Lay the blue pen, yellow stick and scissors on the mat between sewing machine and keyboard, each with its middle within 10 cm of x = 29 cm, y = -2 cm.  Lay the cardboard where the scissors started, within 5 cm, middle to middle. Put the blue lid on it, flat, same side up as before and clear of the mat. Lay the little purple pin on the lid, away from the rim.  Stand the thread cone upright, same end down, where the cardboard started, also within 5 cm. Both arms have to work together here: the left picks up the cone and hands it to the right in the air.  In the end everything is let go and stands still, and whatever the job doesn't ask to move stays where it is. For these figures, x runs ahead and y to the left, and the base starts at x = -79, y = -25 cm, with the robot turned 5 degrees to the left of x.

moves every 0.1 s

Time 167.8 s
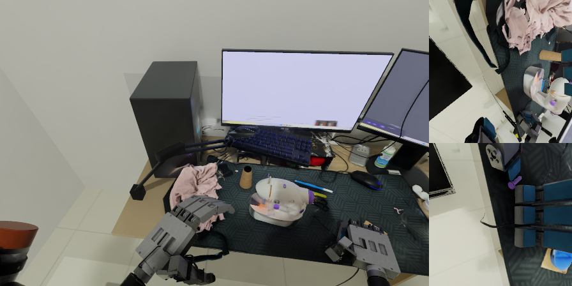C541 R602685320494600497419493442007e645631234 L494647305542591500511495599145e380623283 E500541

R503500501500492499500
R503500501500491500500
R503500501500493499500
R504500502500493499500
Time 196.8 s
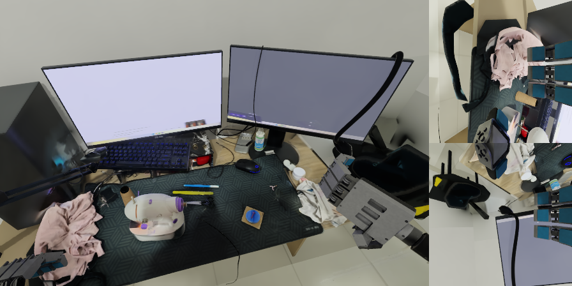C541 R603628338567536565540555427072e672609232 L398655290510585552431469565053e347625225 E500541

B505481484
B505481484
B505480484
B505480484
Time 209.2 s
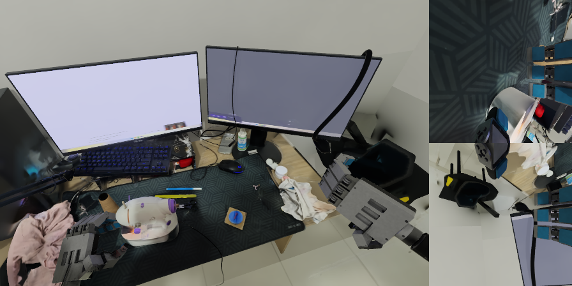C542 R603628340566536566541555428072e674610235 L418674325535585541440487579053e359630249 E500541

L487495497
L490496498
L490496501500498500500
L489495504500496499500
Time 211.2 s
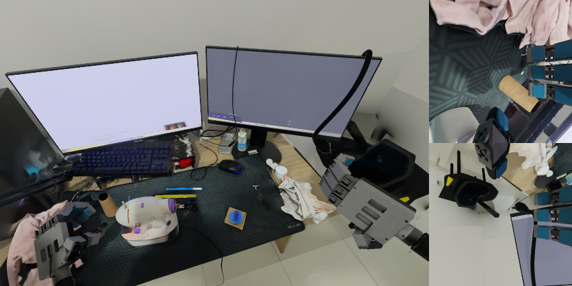C542 R603628340566536566541555428072e674610235 L398664335526577558413493549053e363632250 E500541

L500499504501492497500
L501499504501493497500
L499498505502489496500
L500499505501491496500
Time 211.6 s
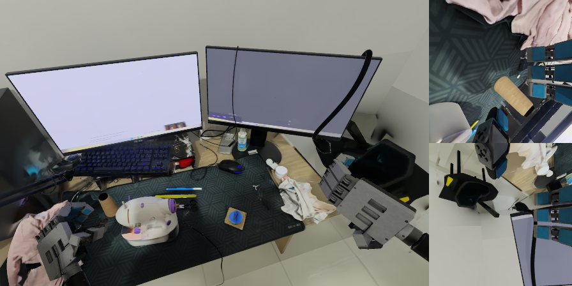C542 R603628340566536566541555428072e674610235 L398663337521574564406498533053e375635251 E500541

L501499505501492497500
L500498504502492497500
L501499504502492497500
L500499504501493498500
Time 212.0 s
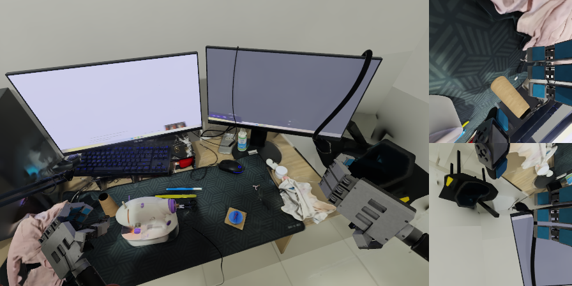C542 R603628340566536566541555428072e674610235 L398663339516572568402501522053e383636253 E500541

L500499503500494498500
L500499503501494498500
L501499503501495498500
L501499503500496498500
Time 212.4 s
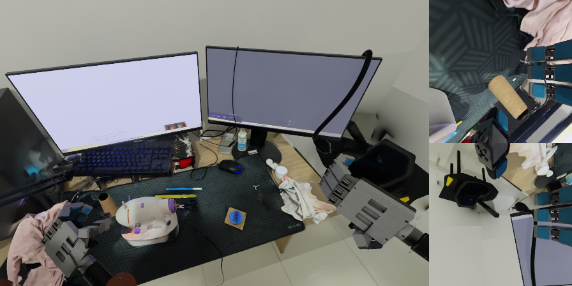C542 R603628340566536566541555428072e674610235 L398663341512571569401504513053e389636255 E500541

L500499503501496498500
L500499502501496499500
L500500501500497499500
L500499502500497499500
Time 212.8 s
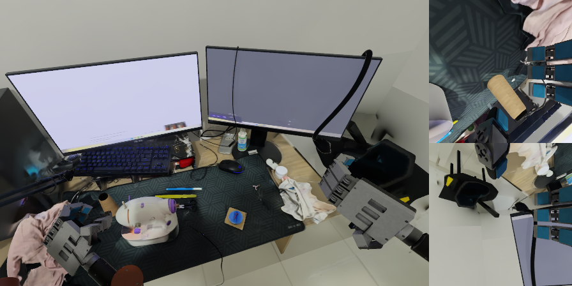C542 R603628340566536566541555428072e674610235 L398663341510570571401506508054e394635256 E500541

L500499502501496499500
L500499502501496498500
L500499502500496498500
L500499502501496499500e515499499
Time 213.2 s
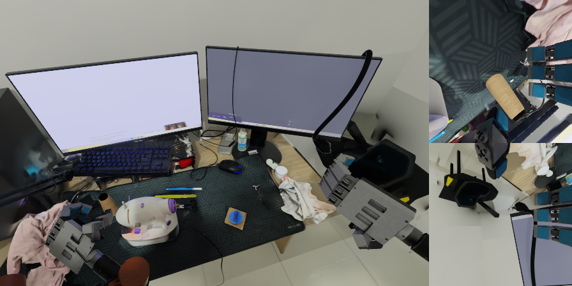C542 R603628340566536566541555428072e674610235 L398662342507569572400508502054e398634258 E500541

L500500503501496499500e516498500
L500501501500495498500
L500499501500497499500
hold
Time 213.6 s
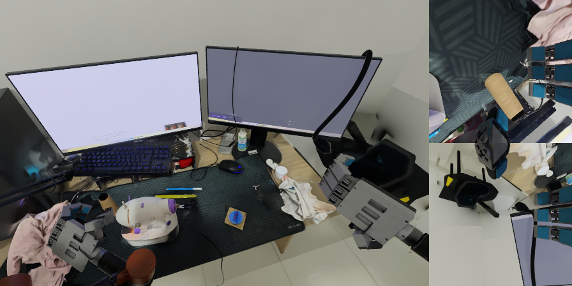C542 R603628340566536566541555428072e674610235 L398662343505569573400510497054e403633259 E500541

hold
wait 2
L500500506
L501501512
L501501514
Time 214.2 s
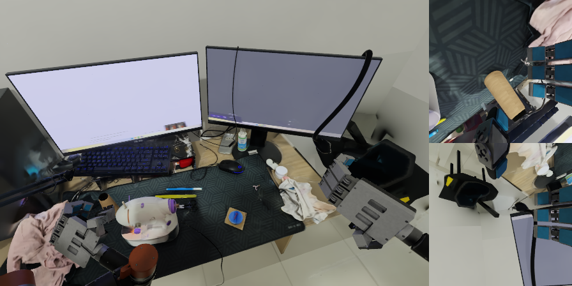C542 R603628340566536566541555428072e674610235 L398663346505569573400509497054e405632261 E500541

L500500508
L500500508
L501501512
L501501513
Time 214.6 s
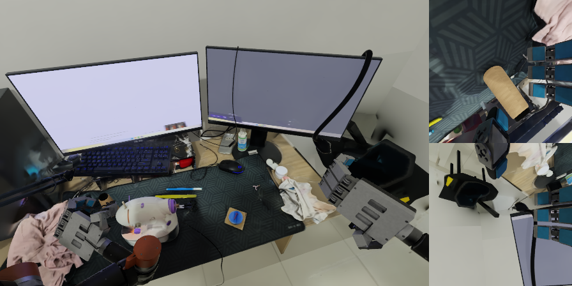C542 R603628340566536566541555428072e674610235 L398663351505569573400509497054e407630264 E500541

L500500508
L499500506
L499501508
L499500509
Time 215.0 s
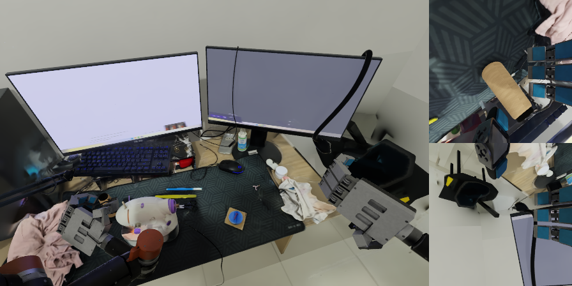C542 R603628340566536566541555428072e674610235 L398664354505569573400509497054e410628268 E500541

L499500509
L499500505500500500490
L499500501500500500490
L498500500500500500495
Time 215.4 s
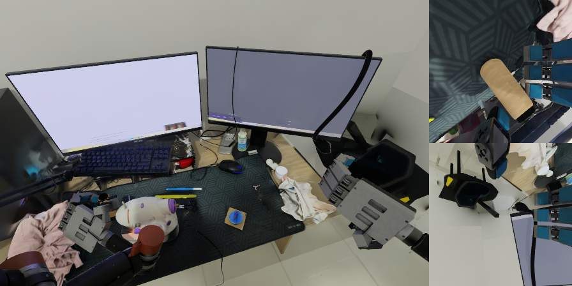C542 R603628340566536566541555428072e674610235 L397664356505569573400510497041e411627269 E500541

L498500500500500500493
L499500500500500500492
L500500500500500500494
hold
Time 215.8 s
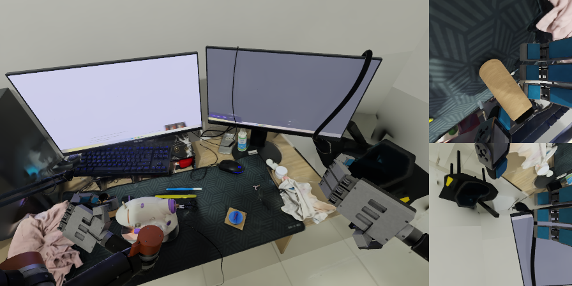C542 R603628340566536566541555428072e674610235 L397664356505568573400510497030e410627269 E500541

hold
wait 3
L500500500500500500492
L500499500500500500492
hold
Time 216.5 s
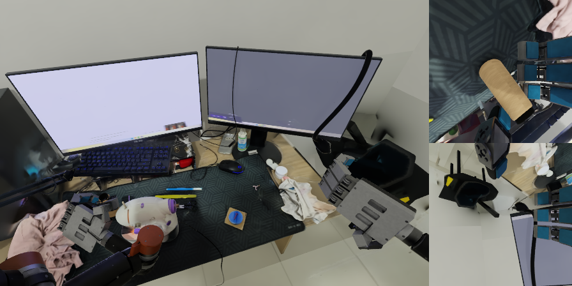C542 R603628340566536566541555428072e674610235 L397664356505569573400510497024e410627269 E500541

hold
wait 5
L500497499
L500494499
L500495496e490502500
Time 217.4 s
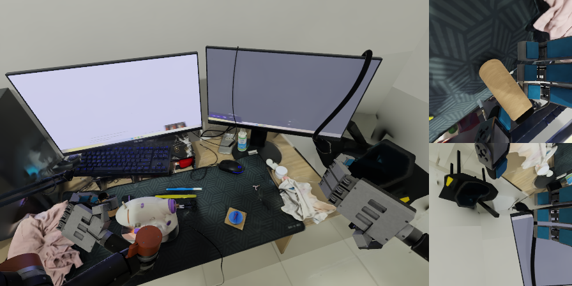C542 R603628340566536566541555428072e674610235 L397662355504569573401510497024e408628268 E500541

L500497492e490503499
L500497493
L500499493
L500499493
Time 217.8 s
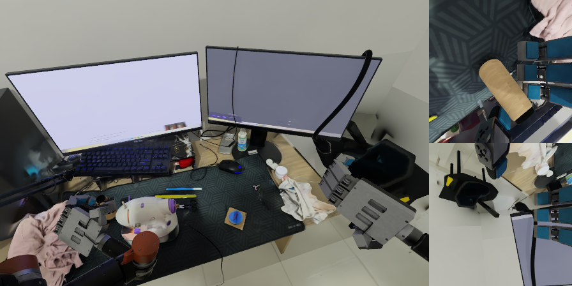C542 R603628340566536566541555428072e674610235 L397662352505569573401510497024e405630267 E500541

L500499494
L500499496
L500499496
L500499496
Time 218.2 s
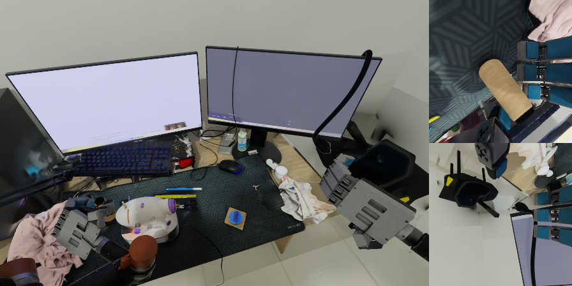C542 R603628340566536566541555428072e674610235 L397661350505569573401510497023e403631265 E500541

L500499496
L500500496
L500500497
L500499497
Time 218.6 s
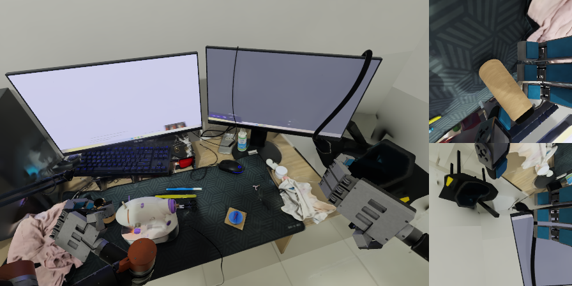C542 R603628340566536566541555428072e674610235 L397661349505569573401510497023e402631264 E500541

L500499497
L500499498
L500499498
L500500498
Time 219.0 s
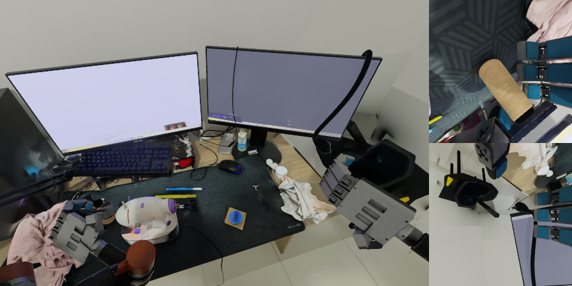C542 R603628340566536566541555428072e674610235 L397661348505569573401510497023e402632263 E500541

L500500498
L500499498
L500499498
L500499497e503502494
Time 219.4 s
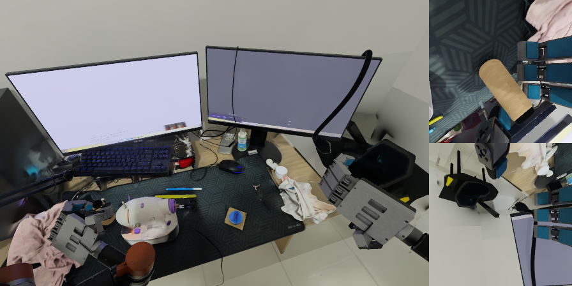C542 R603628340566536566541555428072e674610235 L397661347505568573400509497024e401632263 E500541

L500500497e503502493
L500501497
L501499498
hold
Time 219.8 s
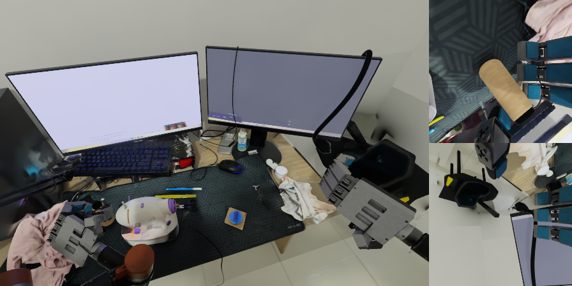C542 R603628340566536566541555428072e674610235 L397661346505569573401510497024e402633261 E500541

hold
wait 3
R497501500e500500501
R491504499498497500500e498502503
R482509497496494500500e495506505
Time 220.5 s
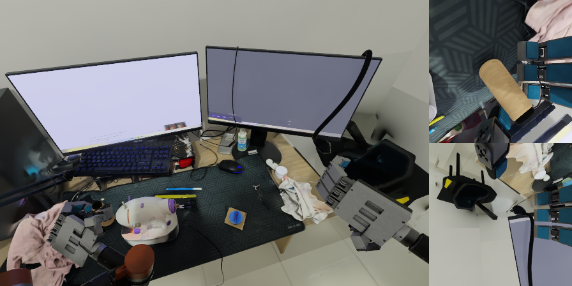C542 R600630339564538567544553428072e673611237 L397661346505569573400510497024e402633261 E500541

R475510497495494499500e491510508
R467514494493491500500e488513512
R458518489491488501500e486514513
R456515489493487498500e481518514
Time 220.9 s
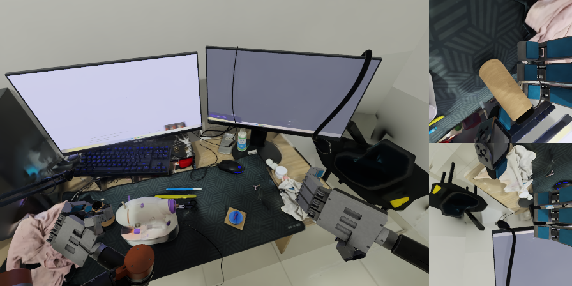C542 R584637336554545571556545430072e668616242 L397661346505569573400510497024e402633261 E500541

R450514484492485498500e479517517
R445517477489483498500e477516521
R445511475491482497500e476514525
R447509471492480496500e475513524
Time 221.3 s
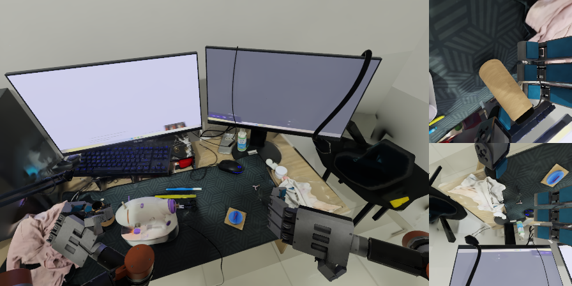C542 R561644324536554576575531442072e658623251 L397661346505569573400510497024e402633261 E500541

R448508466492479496500e472512525
R452505462493478494500e471509525
R458503460494477493500e469507526
R464501460496477492500e469505525
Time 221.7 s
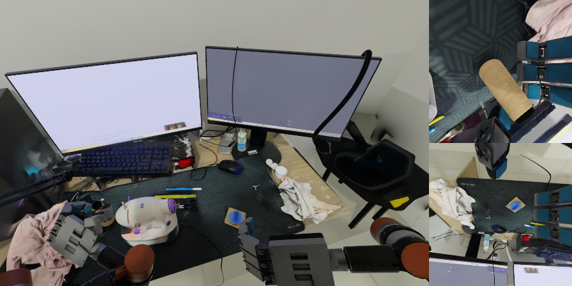C542 R543647309517560578592519466073e647627261 L397661346505569573400510497024e402633261 E500541

R471501460497478491500e469502524
R478500462498479491500e470500523
R485500466499480491500e472498521
R490498469500481491500e473497519
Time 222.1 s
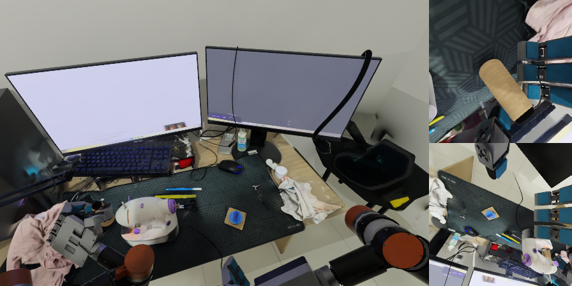C542 R534648290498562579600501501073e632627272 L397661346505569573401510497024e402633261 E500541

R495498474501482491500e475496517
R498498479502484491500e477495515
R501499483502488492500e481495512
R501498488502490494500e486496508
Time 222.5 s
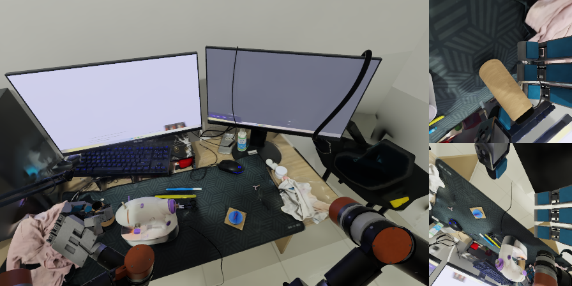C542 R534648281489561579596488524073e623626278 L397661346505569573401510497024e402633261 E500541

R502499492502493496500e490497506
R501499495501496498500e495498503
Re497499501
hold
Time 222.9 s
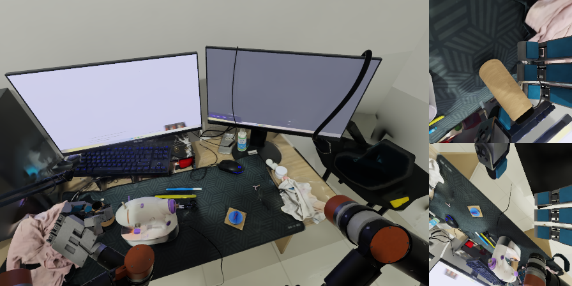C542 R534648279486560579595485529073e620625279 L397661346505569573401510497024e402633261 E500541

hold
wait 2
L501499494501502502500
L502499488501504504500
L503499488501505504500
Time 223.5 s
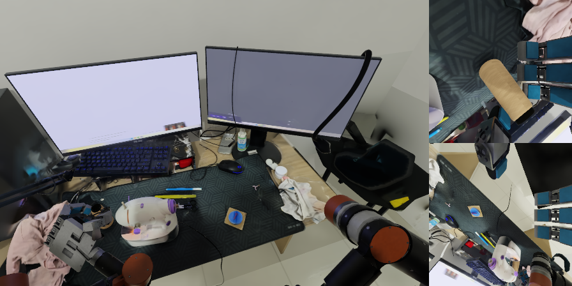C542 R534648279486560579595485529073e620625279 L398660342505568573400506501023e399634258 E500541

L503498488501505503500
L503498487501504502500
L504498487502504502500e495505484
L504499488501504503500e496505482
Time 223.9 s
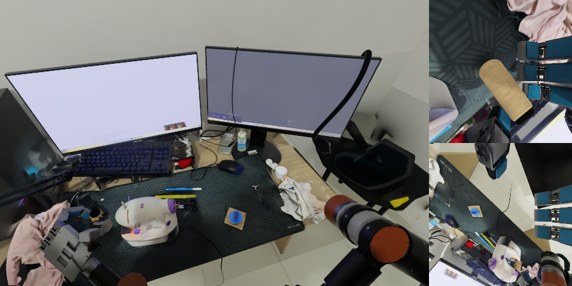C542 R534648279486560579595485529073e620625279 L399659338507566575400502508023e396636253 E500541

L503500487501504503500
L504498487501504502500
L505497488501504502500
L506497488501505502500
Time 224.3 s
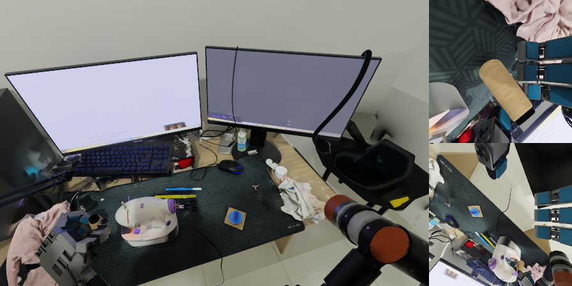C542 R534648279486560579595485529073e620625279 L401658332510565575401498515023e392637247 E500541

L506498488501504501500
L505498488501504501500e496502483
L505498488500505502500e495502481
L504499487500504502500
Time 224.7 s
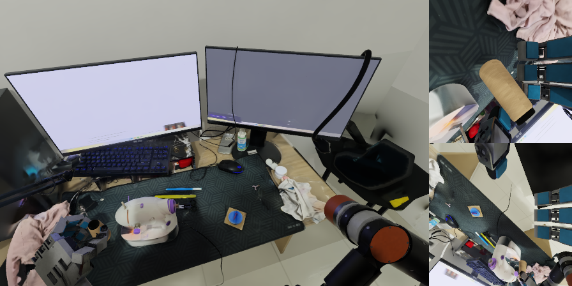C542 R534648279486560579595485529073e620625279 L404657326513565575402495521024e390638240 E500541

L505498488501504501500
L507497489501504501500
L507497489500504501500
L507497489500504500500
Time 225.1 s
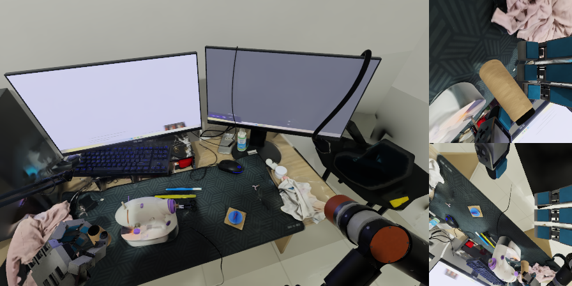C542 R534648279486560579595485529073e620625279 L407656322517564575404494527023e387638236 E500541

L507497489501505500500
L507497489501505501500e495500485
L506497490500504501500e497499485
L506498490500504500500
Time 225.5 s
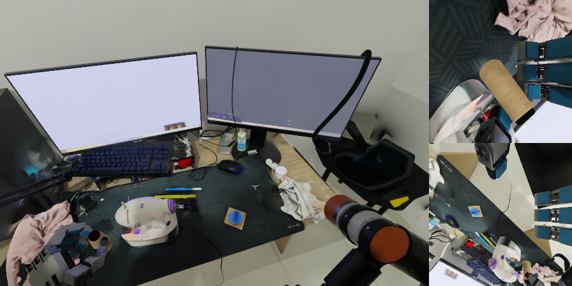C542 R534648279486560579595485529073e620625279 L409654318521564574406493533024e385638232 E500541

L509497490500505500500
L509497490500504500500
L509497490500504500500
L509497491500505500500
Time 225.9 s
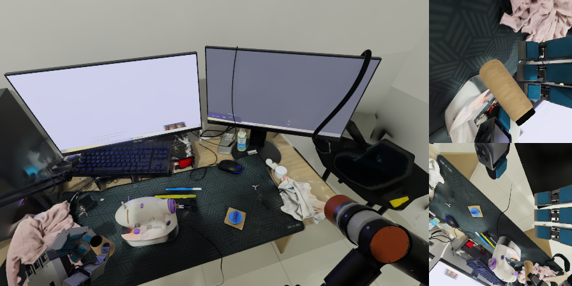C542 R534648279486560579595485529073e620625279 L414653313527563573409493540023e383638229 E500541

L509497491500505500500
L509497491500505501500
L510497492500505500500
L510497493500505500500
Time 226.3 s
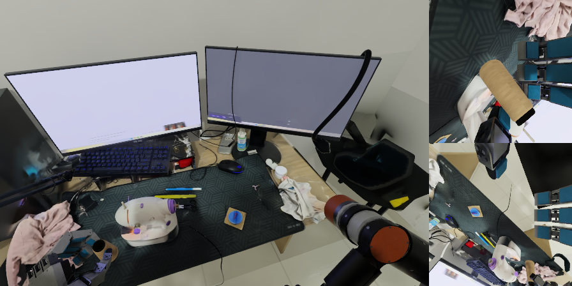C542 R534648279486560579595485529073e620625279 L418652310532563571412492546023e380637227 E500541

L511497493500505500500
L511497493499505500500
L511497493499505500500
L511497492500505500500
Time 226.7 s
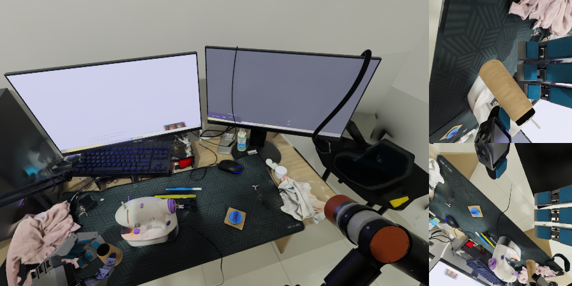C542 R534648279486560579595485529073e620625279 L422650307537564567416493553023e379637225 E500541

L510497493500505500500
L511497494500505500500
L512498494500505500500
L512498494499505500500
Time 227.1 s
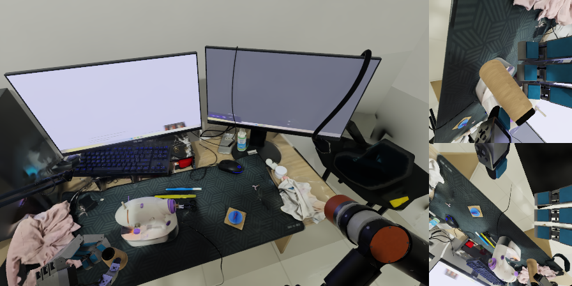C542 R534648279486560579595485529073e620625279 L428649303543564564421493560023e377637224 E500541

L511497494499505500500
L511497494500505499500
L512498495500505499500
L510498496500504500500
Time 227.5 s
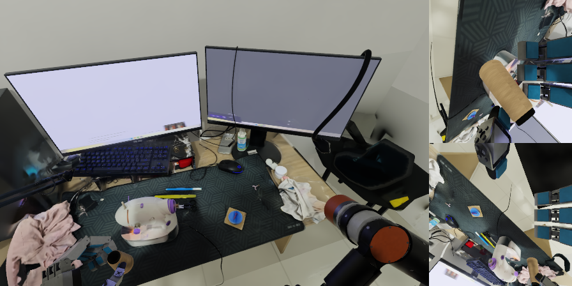C542 R534648279486560579595485529073e620625279 L433648301548564560425493566023e376636224 E500541

L510498496499504500500
L512498495499504500500
L512498495500505500500
L512498495500505500500
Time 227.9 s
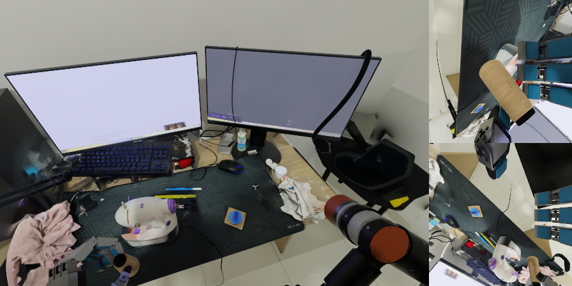C542 R534648279486560579595485529073e620625279 L438647299552565556430494571023e376636224 E500541

L512498495499505500500
L513498495499505500500
L511498496500505500500
L512498496500505500500
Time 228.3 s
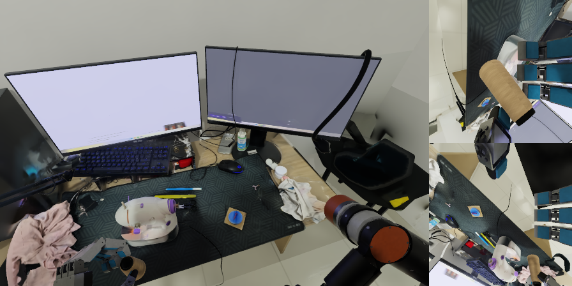C542 R534648279486560579595485529073e620625279 L444646297556565551436494577023e375636224 E500541

L512498495499505500500
L512498495499505499500
L512498496500505500500
L513498496500505500500
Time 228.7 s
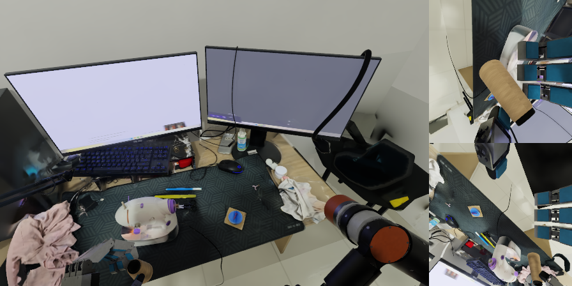C542 R534648279486560579595485529073e620625279 L449646295560565546442495582023e375636225 E500541

L513498496499505499500
L509498497499504500500
L509498497500504500500
L512498496500505500500
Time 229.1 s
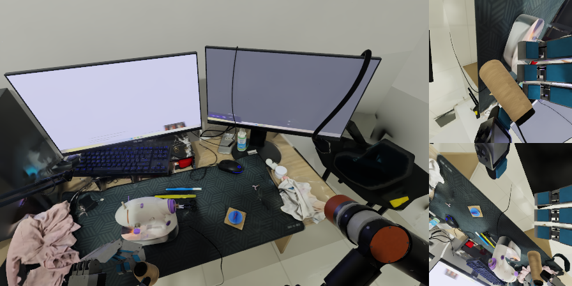C542 R534648279486560579595485529073e620625279 L454645293563566541448496585024e374636226 E500541

L513498496499505500500
L512498496499505500500e500501510
L512498496500505500500e500501511
L513497496500506499500
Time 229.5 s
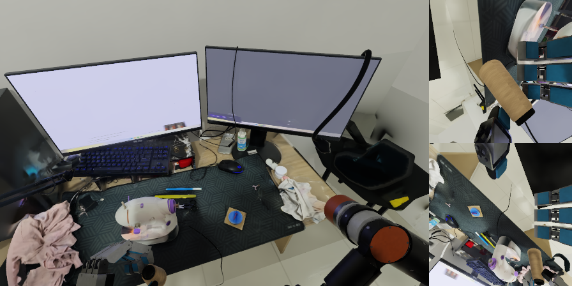C542 R534648279486560579595485529073e620625279 L460644292566566535455497589024e374636229 E500541

L509498497499504499500
L509499498499504500500
L513498498499506500500
L513497498499506500500
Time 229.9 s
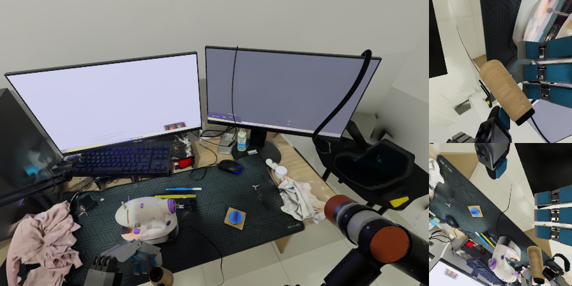C542 R534648279486560579595485529073e620625279 L464644291569566530462499592024e374636231 E500541

L513498498499506499500
L513498498500506499500
L509498499500504500500
L509498500499504500500e500500513
